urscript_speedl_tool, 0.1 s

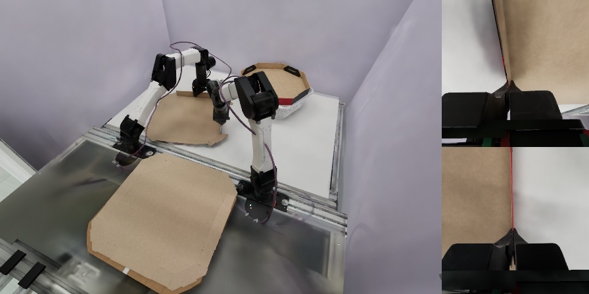R 6 709 804, 8 84 54, 99 -2 -12, 1. L -143 720 1056, -2 100 -2, -13 -2 -99, 1. Camera 735, 0 74 67, 100 0 0

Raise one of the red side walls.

speedl(in_tool([0.000, 0.000, 0.000, 0.00, 0.00, 0.00]), a=5) # right
rq_move(255) # right
speedl(in_tool([0.000, 0.000, 0.000, 0.00, 0.00, 0.00]), a=5) # left
rq_move(255) # left
